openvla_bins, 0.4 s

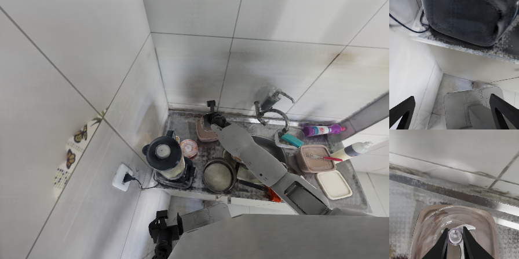R 89 -75 887, -13 -26 96, 98 -16 9, 18. L -121 401 668, -7 -18 98, 99 -12 5, 89. Base. Head -15 61. Camera 1035, 0 -49 -87

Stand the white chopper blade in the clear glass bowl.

132 129 134 129 130 130 38 128 128 128 128 128 128 253 128 128 128 128 128
